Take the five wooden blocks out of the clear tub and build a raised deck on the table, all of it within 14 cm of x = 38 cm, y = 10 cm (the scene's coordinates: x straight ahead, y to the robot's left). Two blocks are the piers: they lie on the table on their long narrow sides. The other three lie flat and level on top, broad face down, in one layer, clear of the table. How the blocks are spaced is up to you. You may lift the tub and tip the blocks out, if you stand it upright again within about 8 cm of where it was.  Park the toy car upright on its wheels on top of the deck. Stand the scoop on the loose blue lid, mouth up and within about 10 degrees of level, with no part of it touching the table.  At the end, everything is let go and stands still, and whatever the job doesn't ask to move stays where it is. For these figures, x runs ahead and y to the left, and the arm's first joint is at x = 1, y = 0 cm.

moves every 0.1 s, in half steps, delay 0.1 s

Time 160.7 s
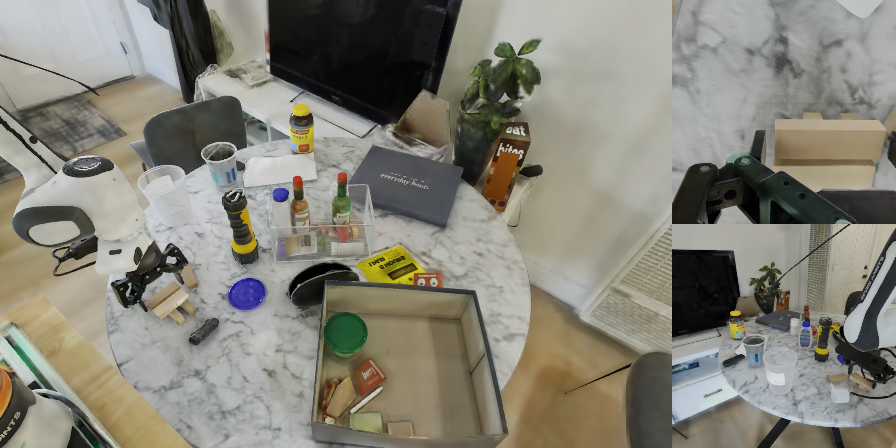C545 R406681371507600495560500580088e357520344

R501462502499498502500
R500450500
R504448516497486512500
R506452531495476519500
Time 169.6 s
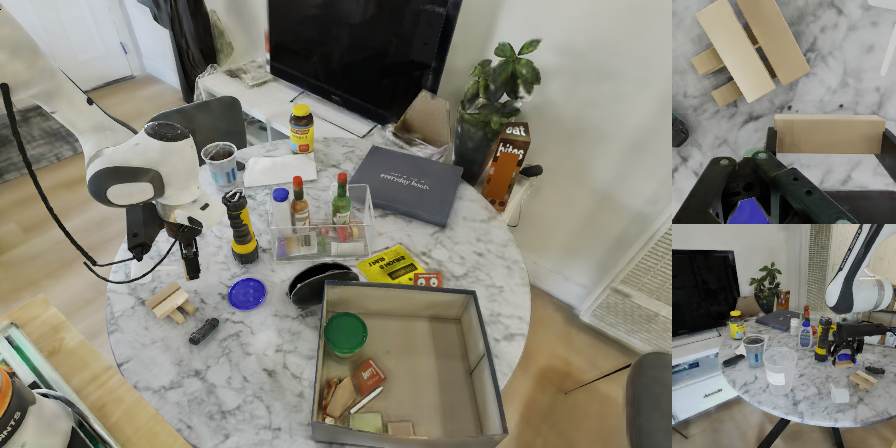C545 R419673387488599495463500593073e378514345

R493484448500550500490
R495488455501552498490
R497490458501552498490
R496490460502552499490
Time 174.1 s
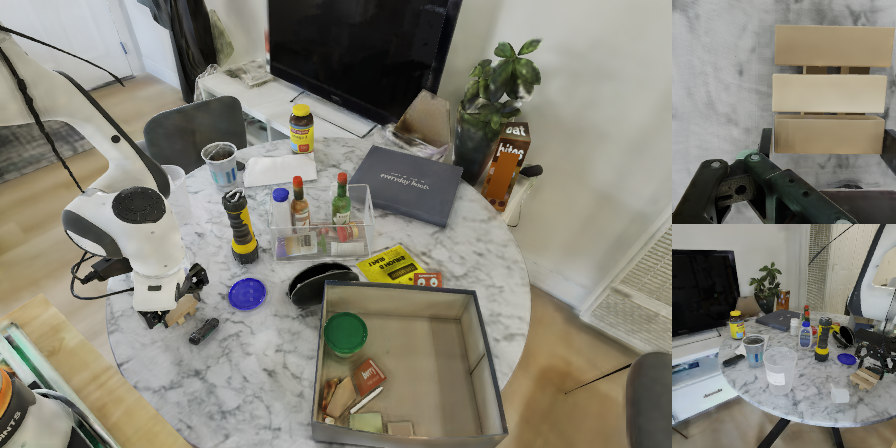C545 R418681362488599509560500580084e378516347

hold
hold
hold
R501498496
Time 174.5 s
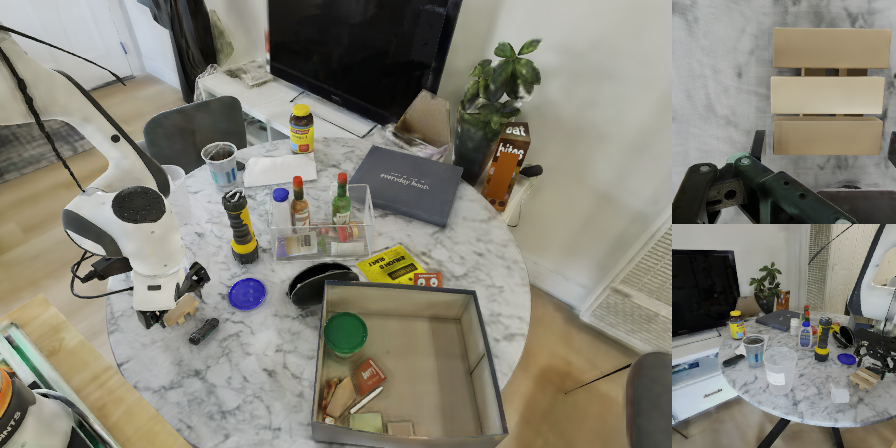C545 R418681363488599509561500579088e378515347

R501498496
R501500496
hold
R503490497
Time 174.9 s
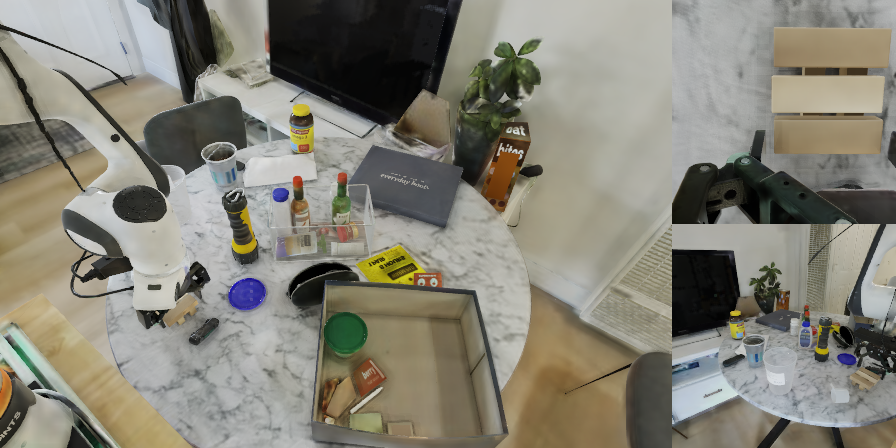C545 R418680362487599509561501579088e379515346

R505480497
R509464498500498500500
R510452501500496500500
R538464498493486502500
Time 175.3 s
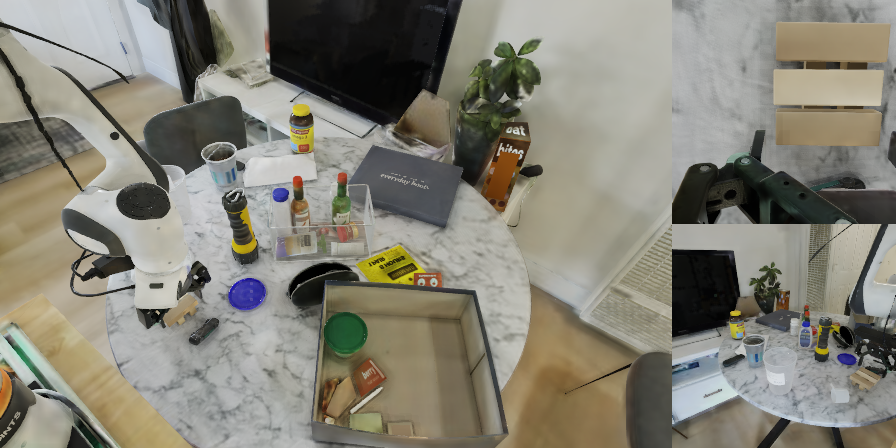C545 R419678361486599508560503580088e380513344

R562478494488480505500
R572494492486478507500
R585510494488476505500
R597522495491474502500
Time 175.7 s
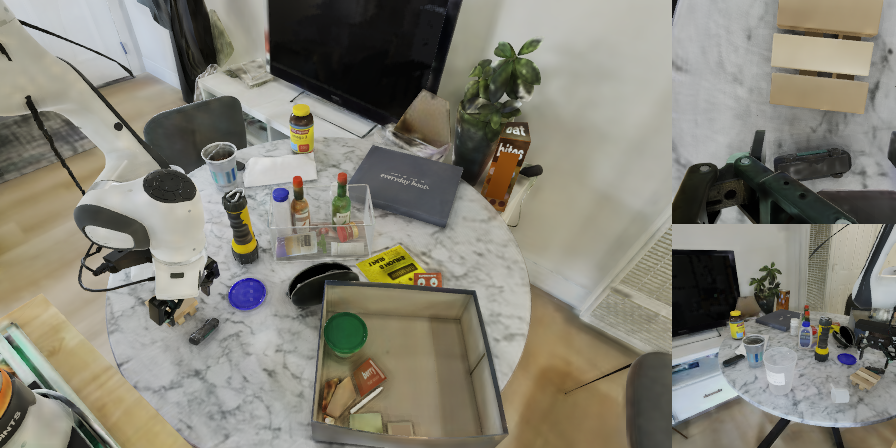C545 R426674360481598501552509585088e385511341

R607530495492470498500
R583530497493474496500
R588534496495472495500
R592534497498468491500
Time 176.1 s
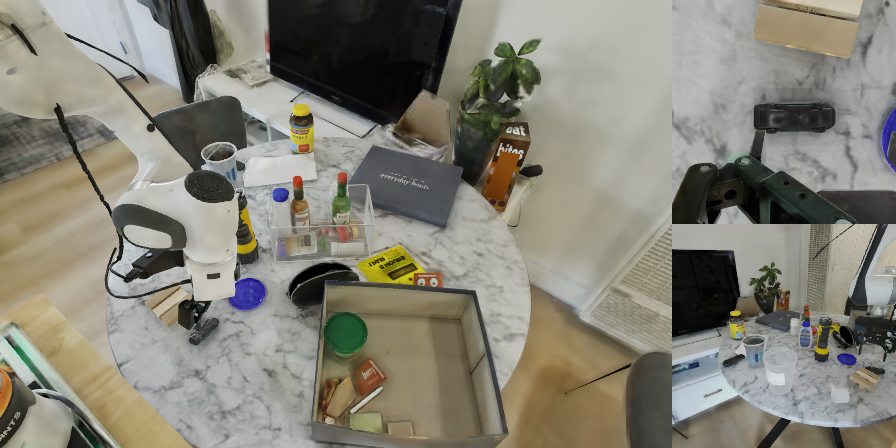C545 R438675358480598498543511590088e389514345

R602536498501464490500
R608540498506464485500
R608544500511464482500
R590542503511470482500
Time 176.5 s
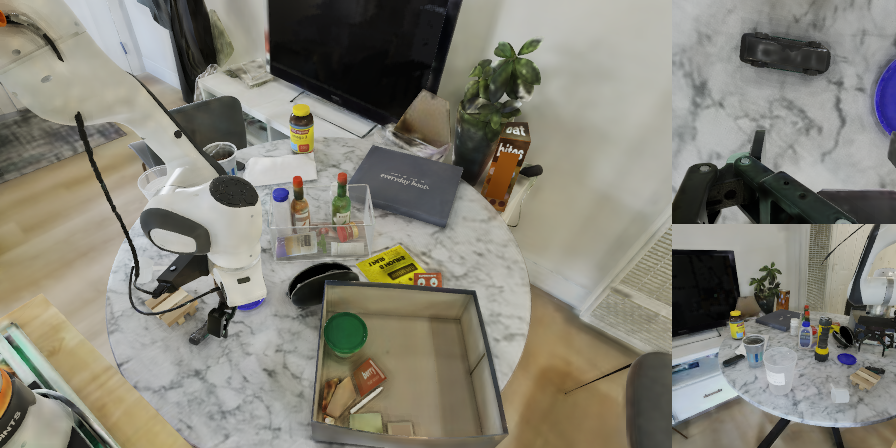C545 R451677356484599497530507595088e393519350

R569558506508476484500
R549570509506482485500
R532566511501486488500
R520556511497490489500
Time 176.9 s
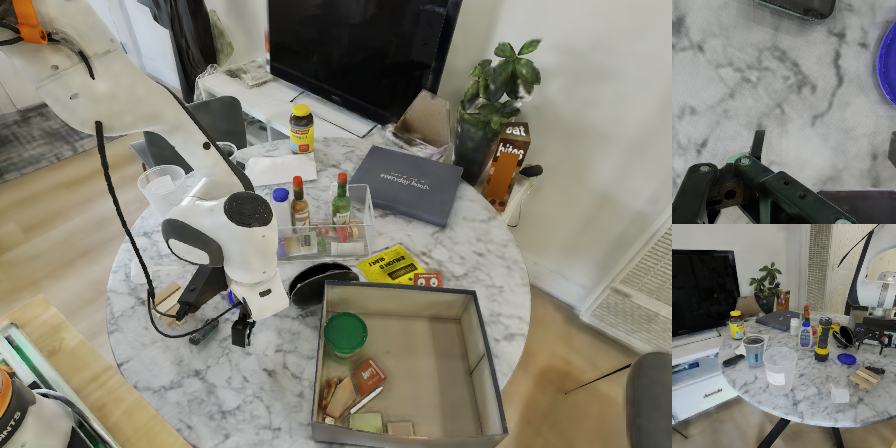C545 R459682355489599503522500598088e399523354

R511546513496492491500
R501534521498494491500
R496528524498494491500
R491524525498494491500
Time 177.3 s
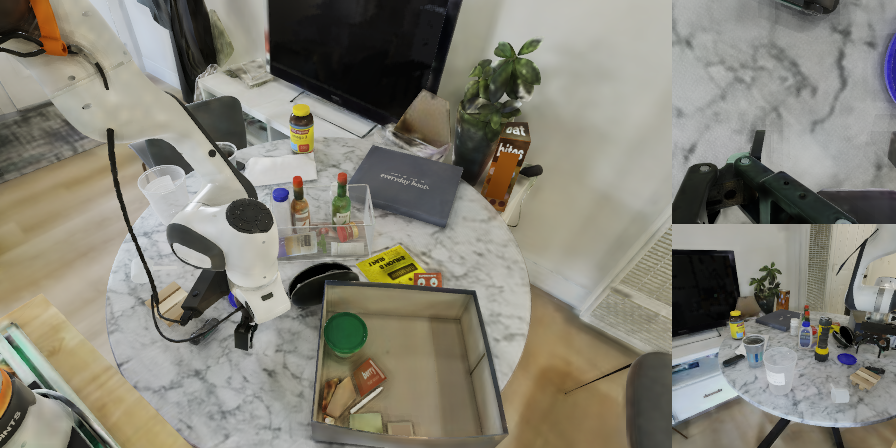C545 R459686356489599502520500598088e400527357

R489520524498496491500
R492520521498496491500
R492518521498498491500
R491518518498498491500
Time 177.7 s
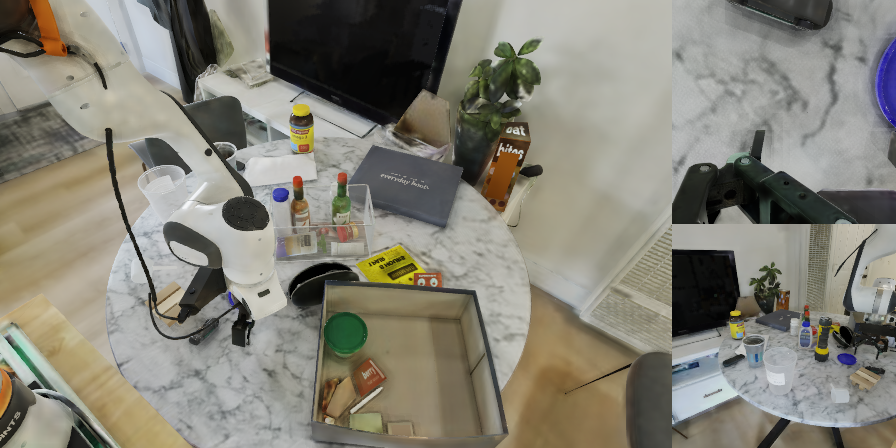C545 R457686358489599502518500598088e399527357

R491516518498498491500
R489516520498500491500
R489514520496500491500
R487514519496500491500
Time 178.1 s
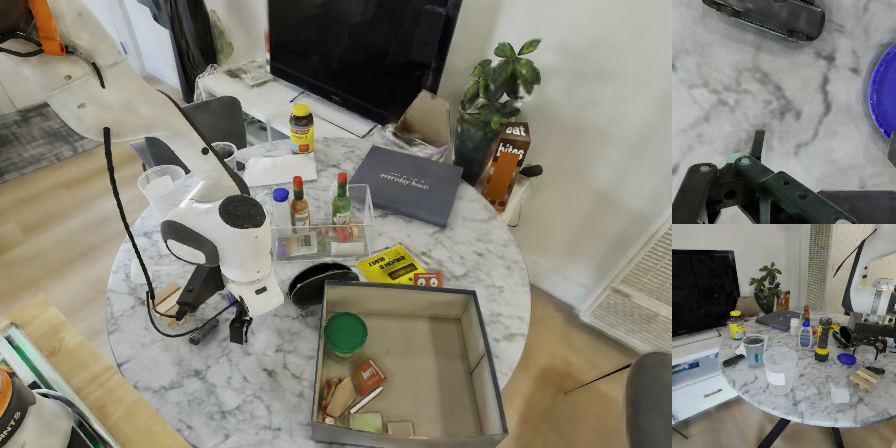C545 R455687360489599502518500598088e398527357

R490514516496500491500
R493514513498500491500
R496514507498500491500
R499514504498500491500
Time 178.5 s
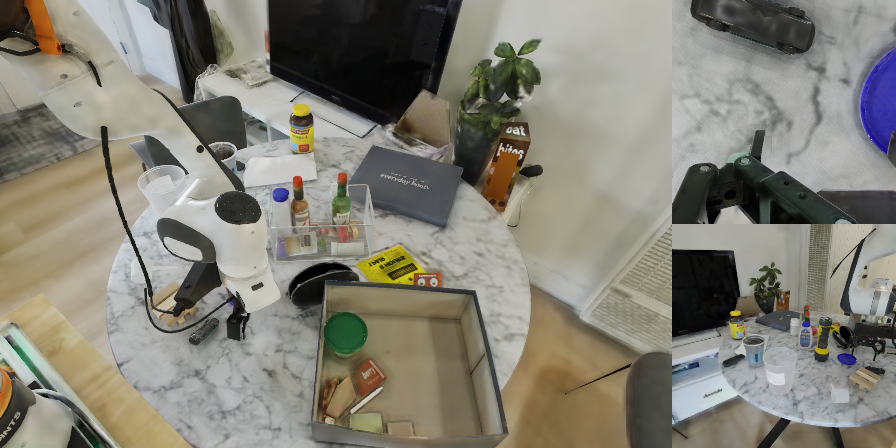C545 R454687362490599502518500598088e397527357

R499514504498500493500
R499514504498500493500
R499512504498498493500
R500512500497498495500
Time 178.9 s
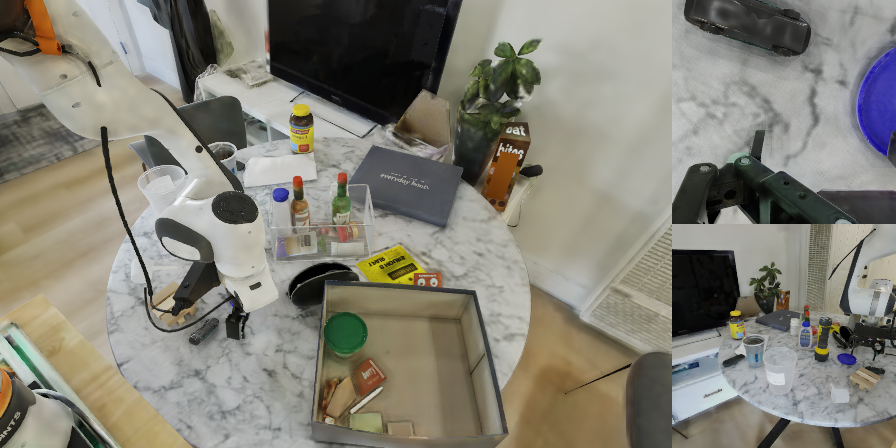C545 R454687362492600502519500598088e396527358

R502510499
R505506497
R506504500
R507500504
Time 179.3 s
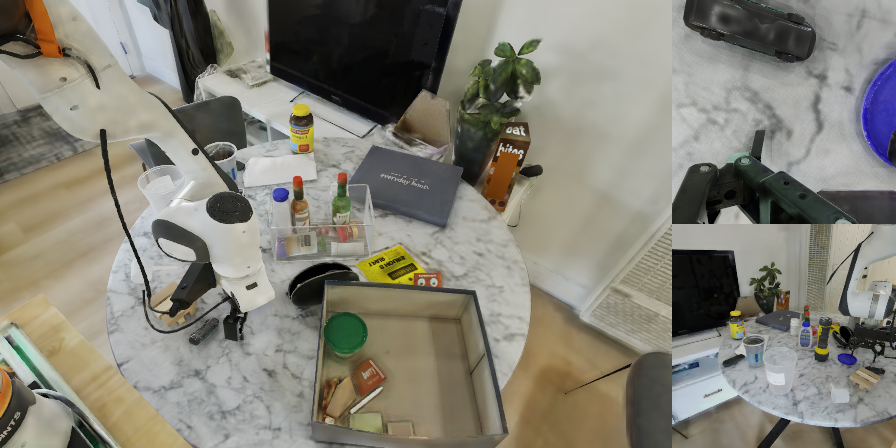C545 R453688362493600500518501598088e395528359

R507498506
R505498503
hold
hold
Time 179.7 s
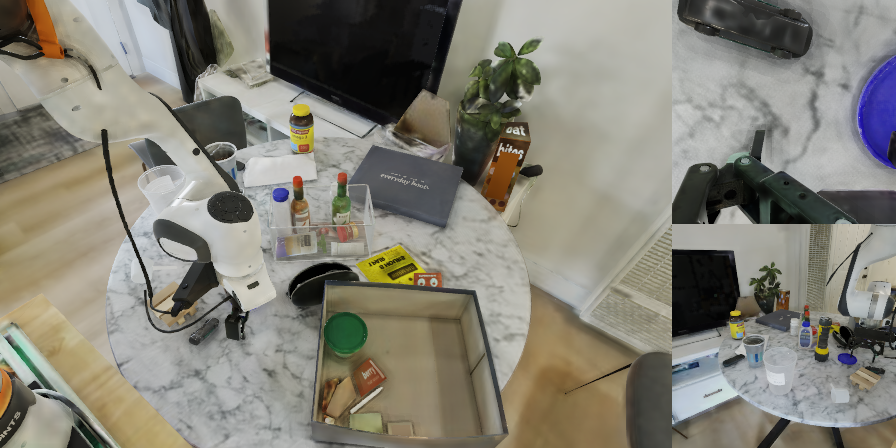C545 R454689362493600500518501598088e395529359

hold
hold
hold
hold
hold
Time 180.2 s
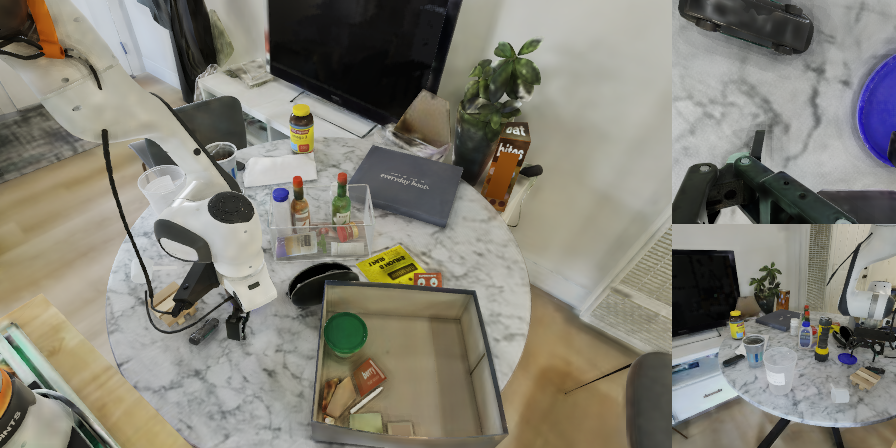C545 R454688362493600501518501598088e395529359

hold
R495500503
R495500503
R495486503
R495474503
R511470497499500496500
R523470490499500489500
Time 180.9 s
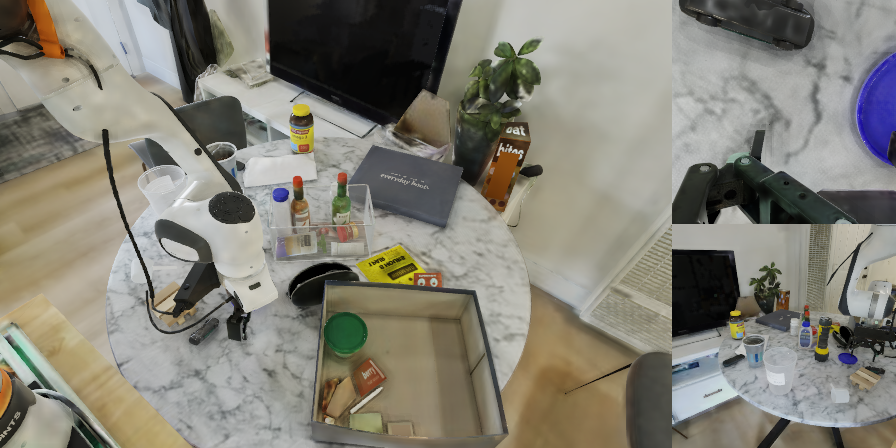C545 R455688362494600501518500598088e396529359

R530476479498498491500
R535482468498498493500
R529492468
R524502471
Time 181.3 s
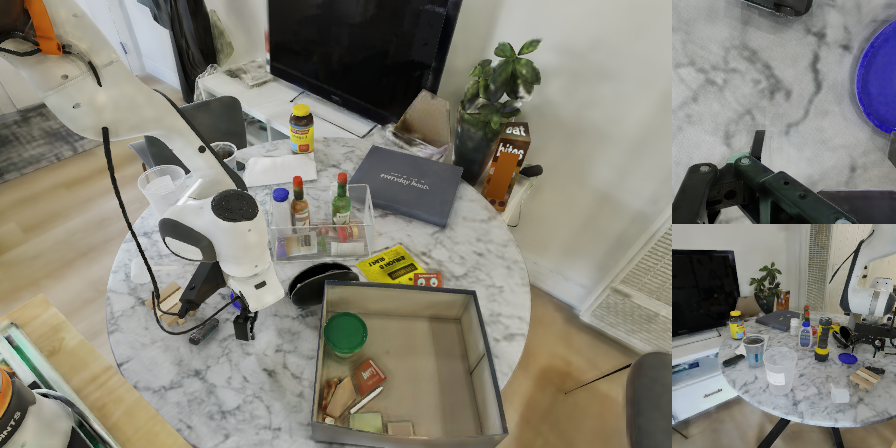C545 R460686360497600501518499598088e396528358

R514514479
R506522487
R499524496
R495526503
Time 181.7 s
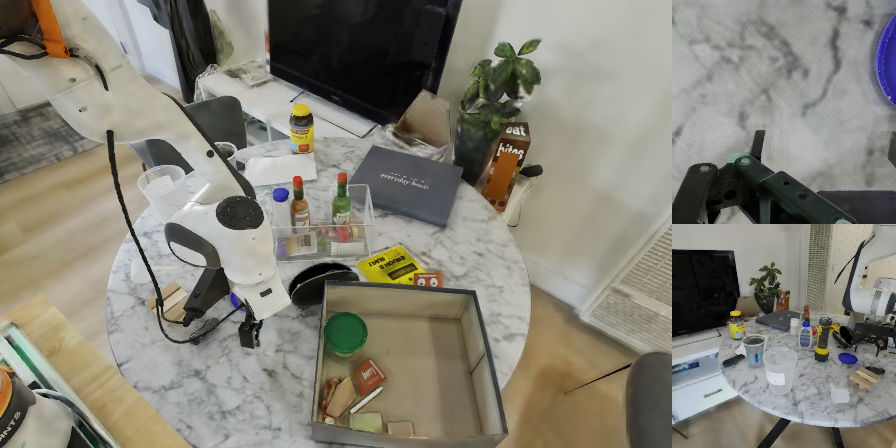C545 R463686357498600501518499598088e398529359

R487520509
R482514514
R477510517
R476506519
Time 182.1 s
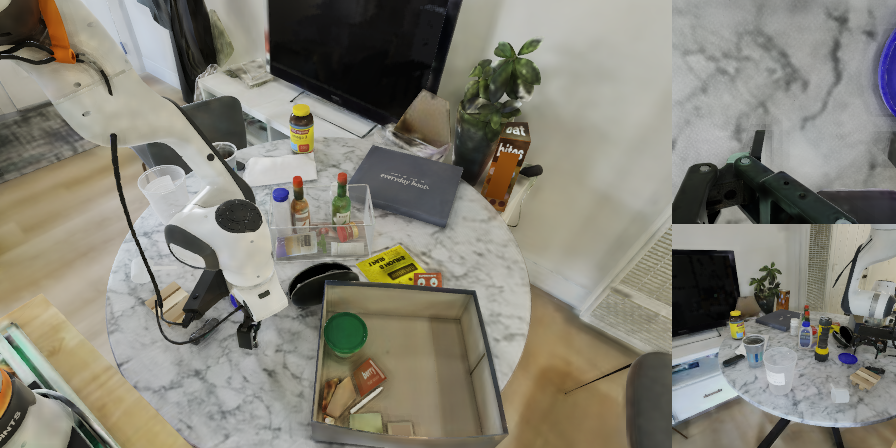C545 R461688358497600501518499598088e398530360

R476504519
R476502519
R477500517495502495500
R477498515495502495500
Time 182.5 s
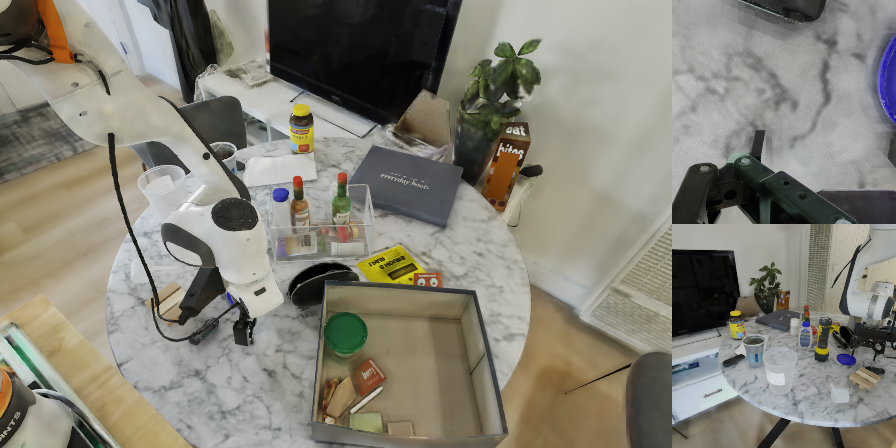C545 R458689360496600502516499599088e397530360

R478498513495504495500
R478498511497504495500
R481498507497504495500
R484498504497504497500
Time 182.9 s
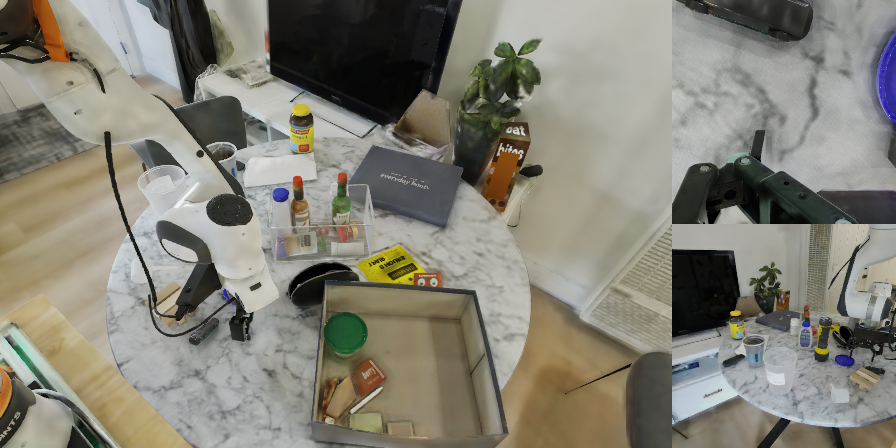C545 R456689363497600502516499599088e395530360

R485498502497504497500
R487498501497504497500
R487498501497504497500
R487498501497504497500
R487498501497504497500
R487498501497504497500
R487498501497504497500
R487498501497504497500
R487498501497504497500
R487498501497504497500
R487498501497504497500
R487498501497504497500
R489466495497506497500
R490434489495508497500
R464400480490520489500
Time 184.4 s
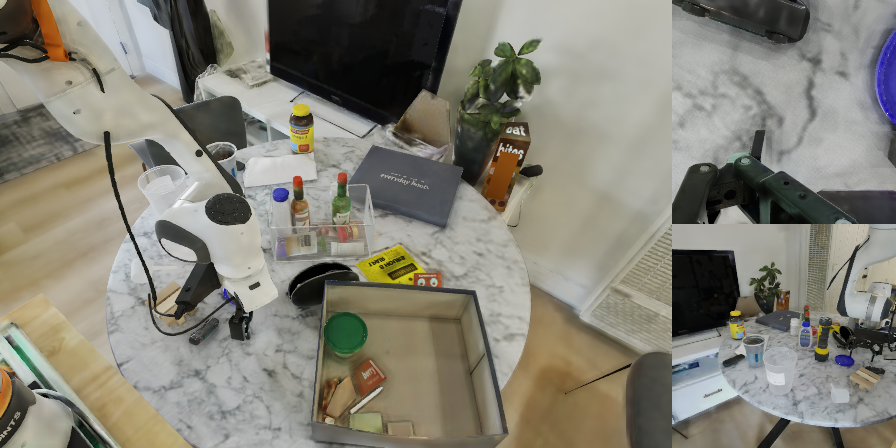C545 R456689363497600501517499599088e394529360

R432376476488530484500
R401396474484532475500
R383426473479530470500
R388462468475524462500
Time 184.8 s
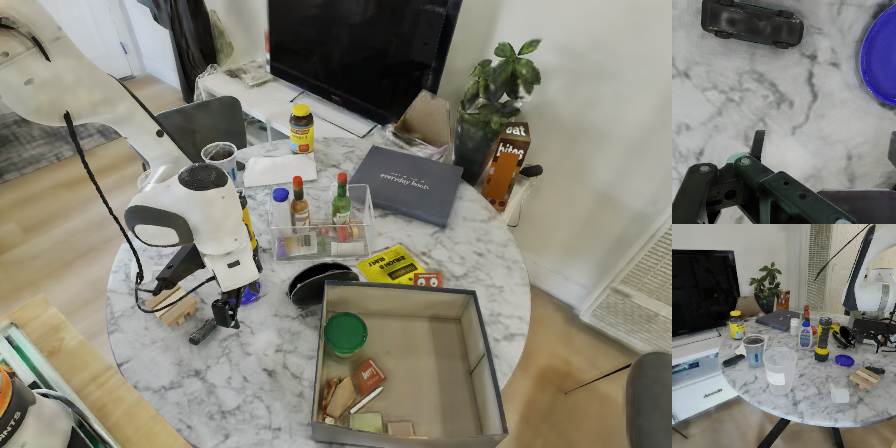C545 R452675361505600494530504595088e383520352

R412484466472520459500
R451494468475512462500
R481498472475508462500
R497500474477506463500
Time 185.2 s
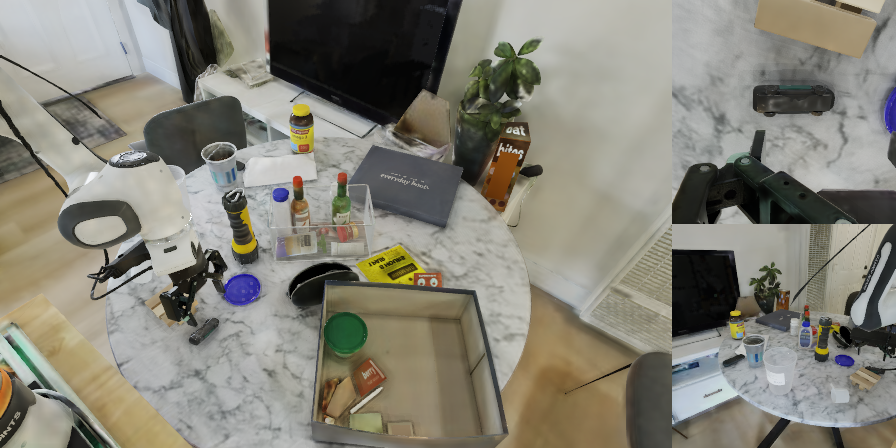C545 R436673358518597482539510592088e361520347

R499502479478506467500
R498502483481504472500
R501498490485502477500
R502498494489502480500
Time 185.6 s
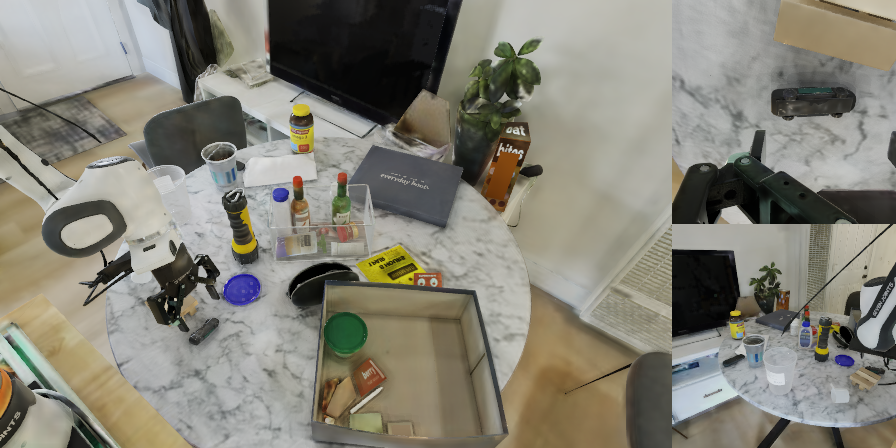C545 R434674355530591473542513590088e345529346

R497498497489504480500
R492500498486504482500
R490502499487502480500
R494498500488502482500
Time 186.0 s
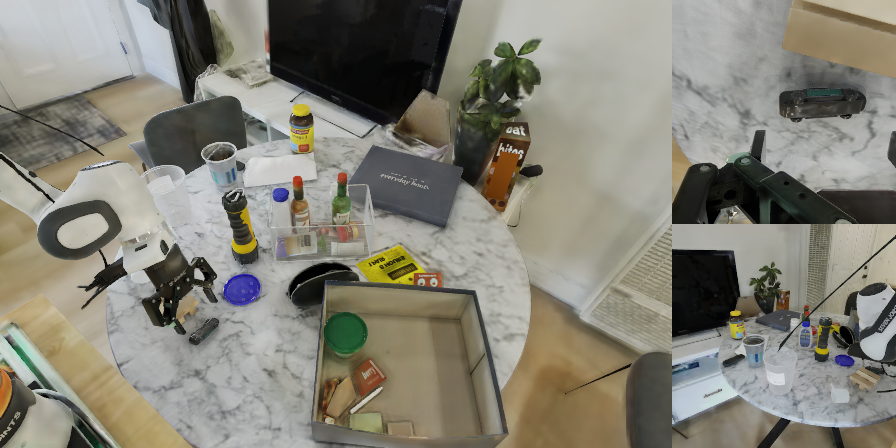C545 R433675354535588468544515589088e337535345

R499496502491500485500
R504496501494500490500
R504494501498502493500
R502496501497502495500
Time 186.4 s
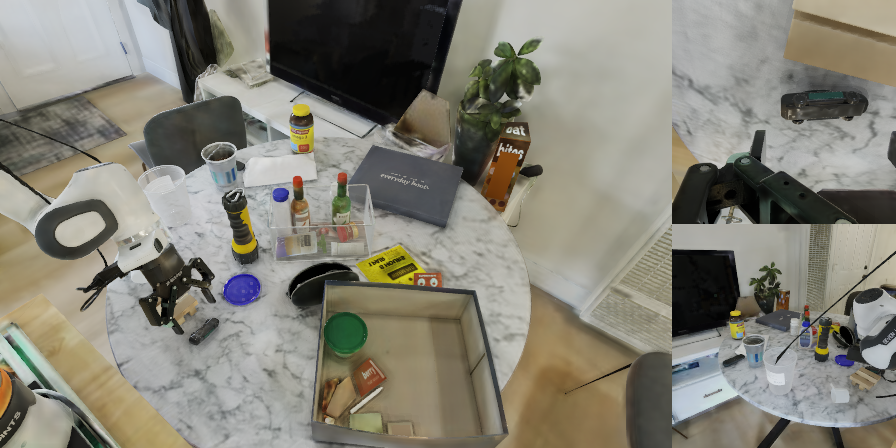C545 R432675354540585465544515588088e332539343

R498496501
R497496503
R497496503
R499496502
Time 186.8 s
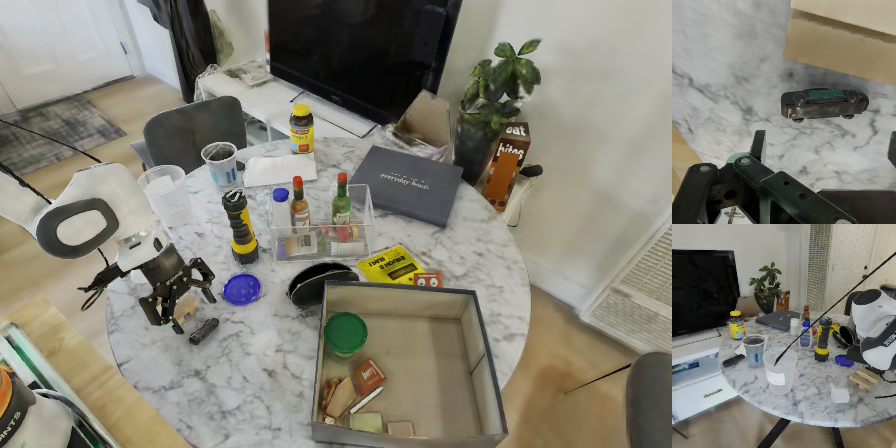C545 R432675354541584464545516588088e331539343

hold
hold
hold
hold
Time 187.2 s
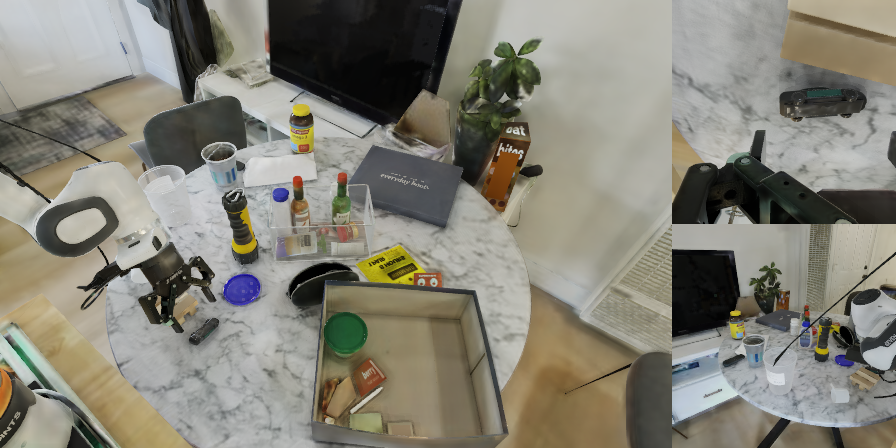C545 R432675354541584464545515588088e331540342

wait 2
R503516497
R506528493500496500500
R508538492
R510540494
R513538499
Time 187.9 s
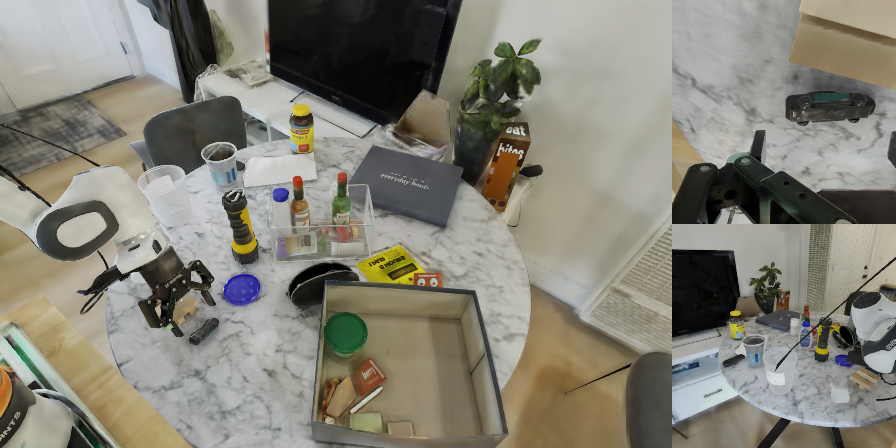C545 R432677353542583463545517588088e331541343

R514534504506496502500
R511532505506496502500
R511532505506496502500
R511532505506496502500
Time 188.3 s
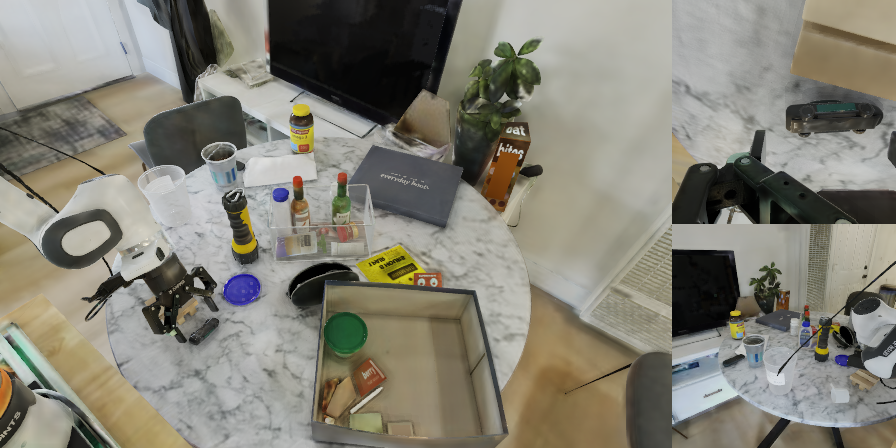C545 R433680352542583463545517588088e333543347

R511530505506496502500
R509524505506496502500
R507518506504496501500
R506514508503496503500
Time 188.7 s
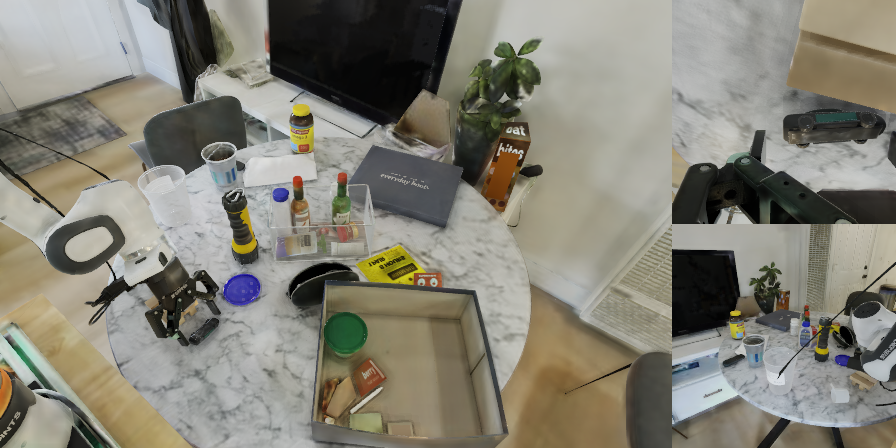C545 R434683351542583463545516588088e334545349

R504512507503496503500
R505512505503496503500
R503512503
R505510503
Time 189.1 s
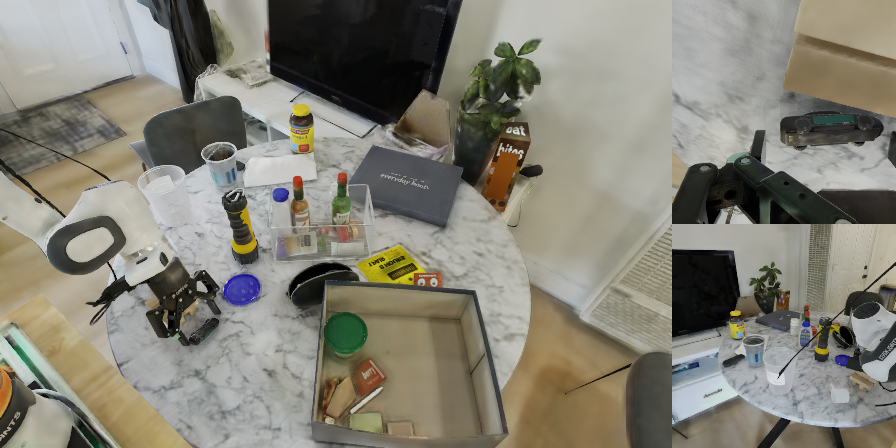C545 R434683352542583464544516588088e334545350

R503506503
R501504502
hold
hold
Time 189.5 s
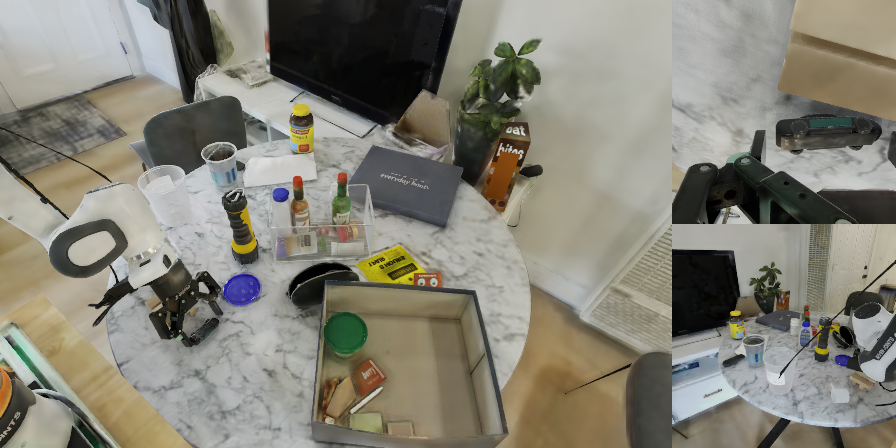C545 R435684352542584465543516589088e335546351

hold
hold
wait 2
R500498500500500500460
R500498500500500500460
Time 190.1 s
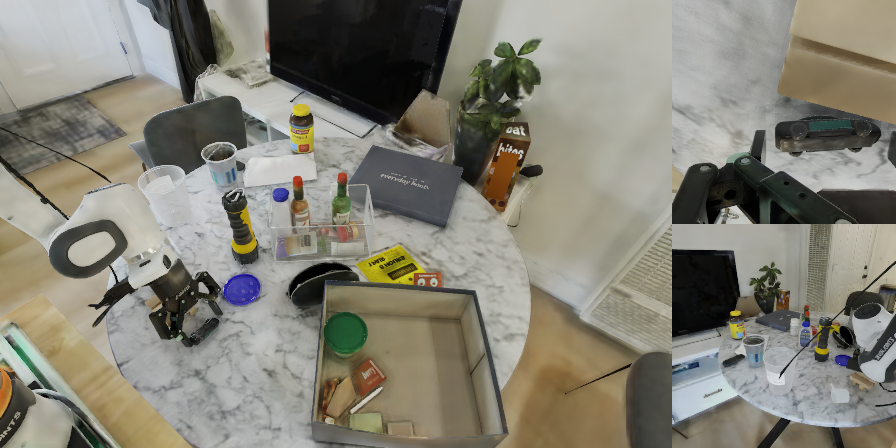C545 R434684352542584465543516589087e335546351

R500498500500500500460
R500498500500500500460
R500498500500500500460
R500498500500500500460
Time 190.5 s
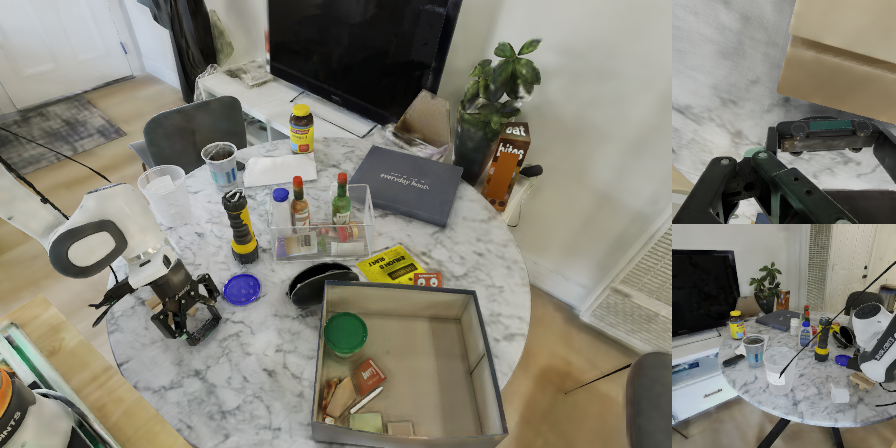C545 R435684352542584465543516589072e335546351

R500498500500500500460
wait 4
R507474496503504503490
R514448493507506506490
R519444491514514518490
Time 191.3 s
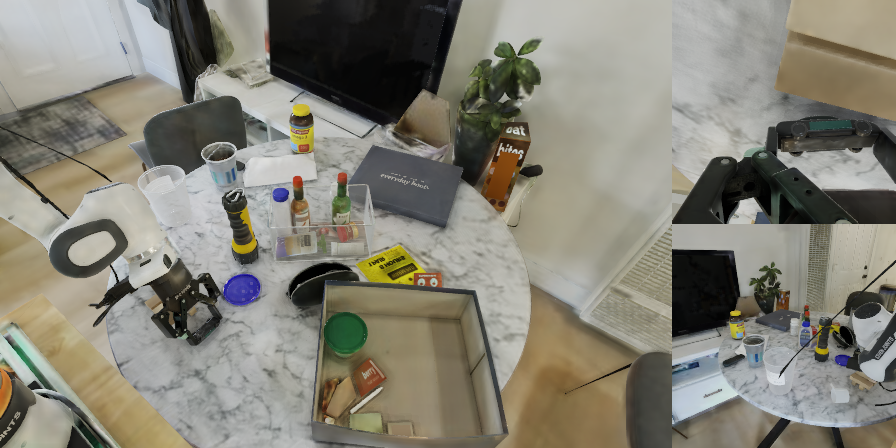C545 R436683353542584466543515589072e336545351

R514452487521522530490
R506472487528528541490
R504486493533532546490
R508490502537534547490
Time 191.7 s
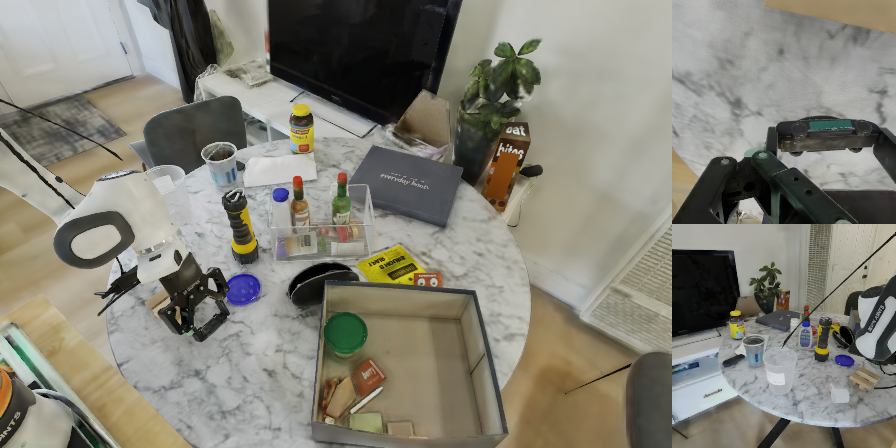C545 R440677351532589469550512586072e346536352

R510490509540534544490
R510490515543534540490
R506492522544532538490
R503494526544532537490
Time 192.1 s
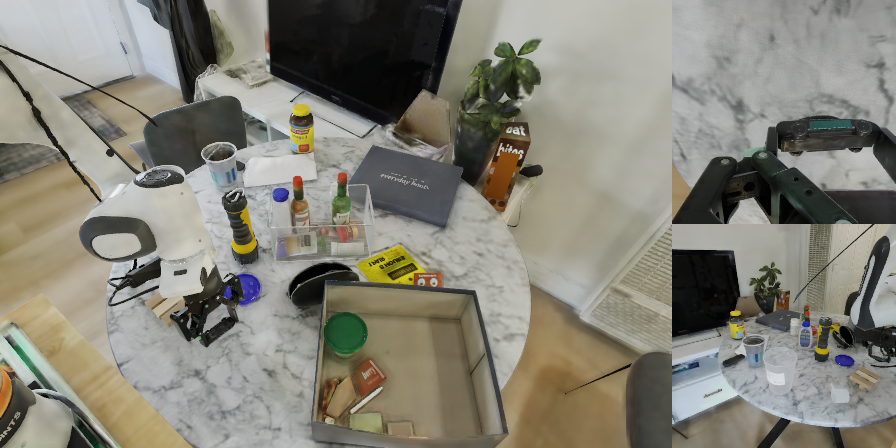C545 R444677348511597480562509578072e370523353

R502496530545532535490
R506496531545534533490
R511496530544534530490
R515496529544534528490
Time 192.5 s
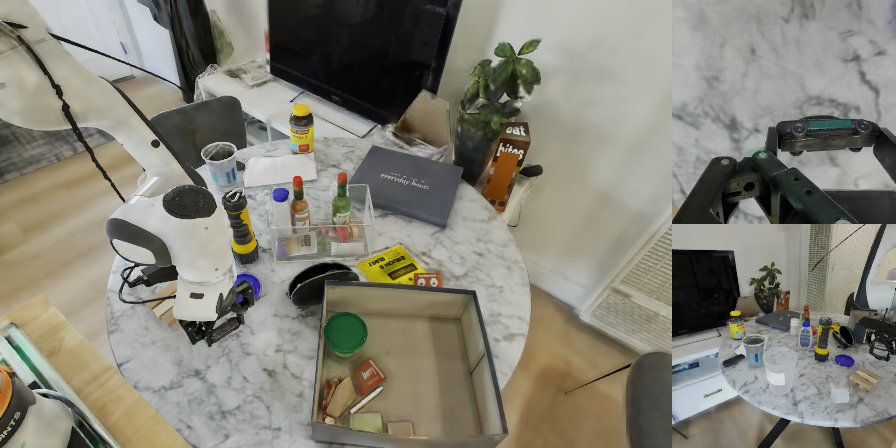C545 R446676348494600500573505568072e387517349

R518496525545532526490
R520496524545532524490
R523496523545530524490
R523496521548530523490
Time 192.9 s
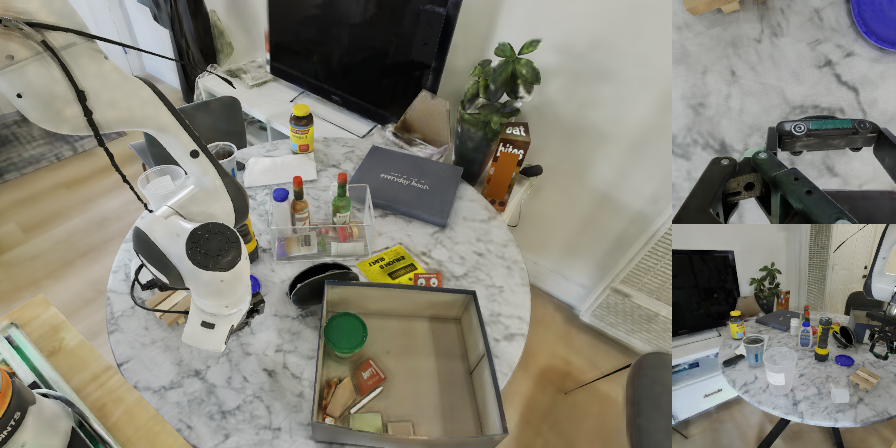C545 R448676350483596522583502555072e399516346

R526498517548528523490
R529502514548528521490
R528508510546526521490
R529514508546522521490
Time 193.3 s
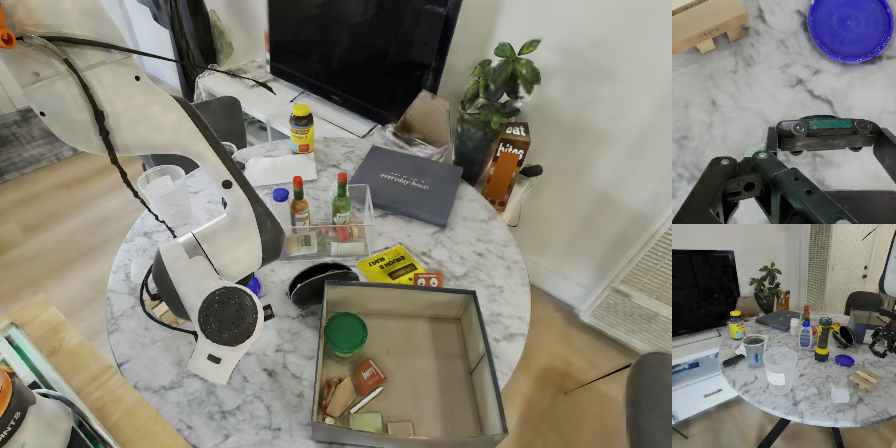C545 R452675352479585548591499542072e410517343

R528520505546520521490
R526526503546520521490
R525530500546520521490
R520538501540516519490
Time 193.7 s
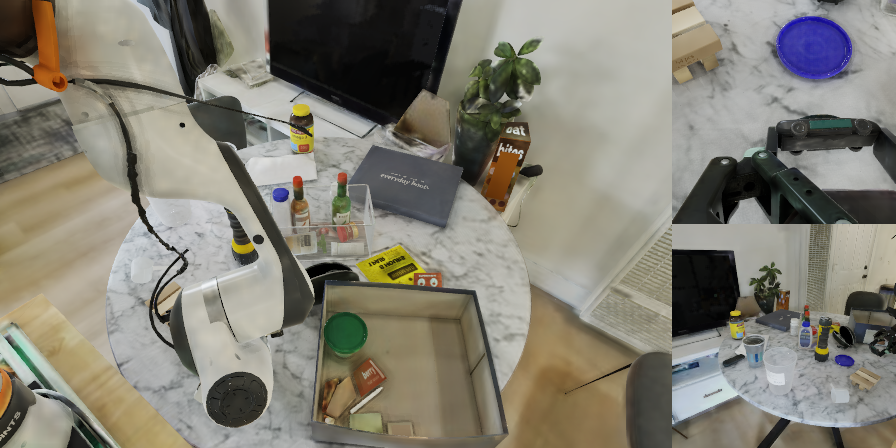C545 R456675353479569570595497531072e423525343

R516544500533512517490
R508540502521508514490
R501538504513504512490
R496534507508500510490
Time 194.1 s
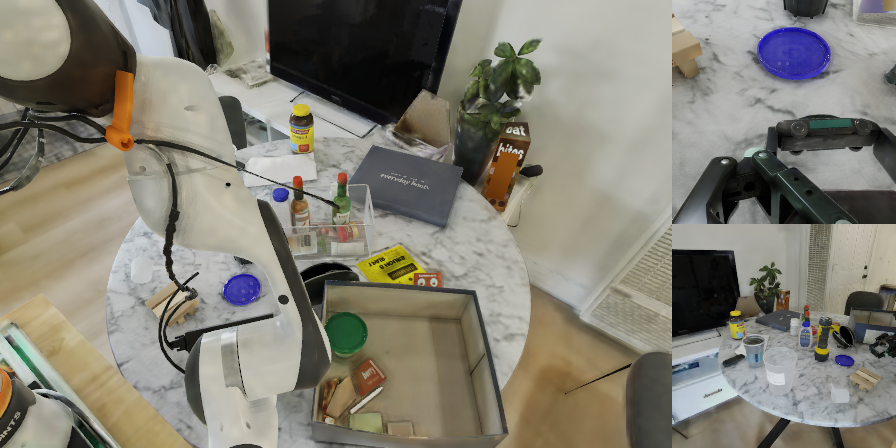C545 R459679352482556581597497524072e436535342

R495528509504500507490
R494526507504500507490
R495526505504502507490
R493526502504502507490
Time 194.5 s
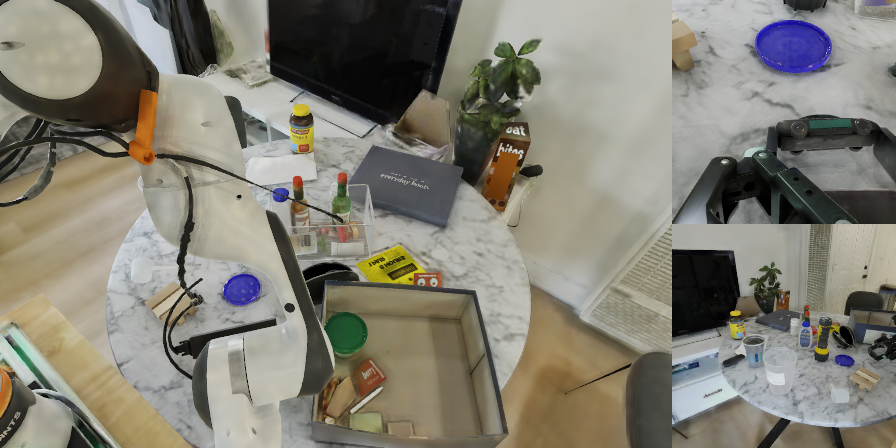C545 R459682353481555581597497525072e438539344

R494522500504502507490
R494516500504502507490
R494512500504502507490
R496508501504502507490
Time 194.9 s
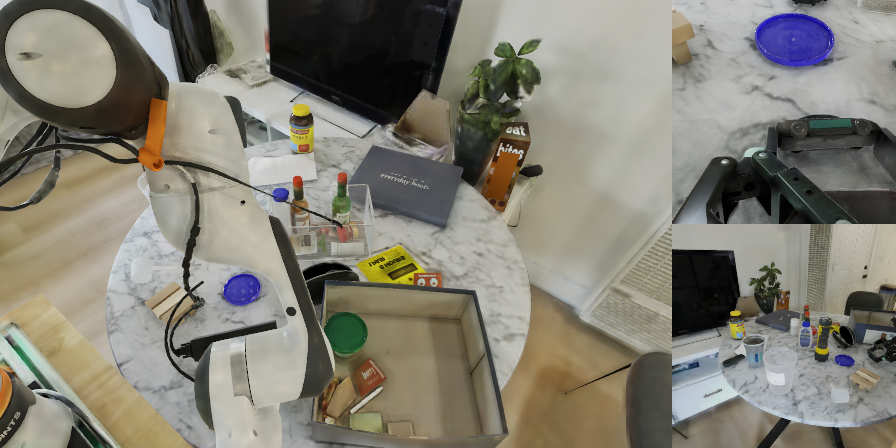C545 R459684353481555581597497525072e439541344

R496506501504502507490
R494506500504502507490
R494506500502502507490
R494506498500502506490
